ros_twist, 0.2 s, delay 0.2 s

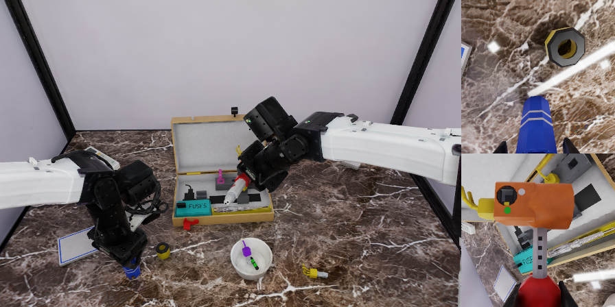R 351 -32 150, 42 41 -81, -47 -67 -58, 30. L 195 229 62, -1 1 -100, -52 -86 0, 49. Camera -169 -1 663, 76 0 -65, 0 -100 -1

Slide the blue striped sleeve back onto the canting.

right_twist: {linear: {x: 0.000, y: 0.000, z: 0.000}, angular: {x: 0.00, y: 0.00, z: 0.00}}
right_gripper: {position: 0.017}
left_twist: {linear: {x: 0.003, y: 0.001, z: 0.000}, angular: {x: 0.00, y: 0.00, z: 0.00}}
left_gripper: {position: 0.048}
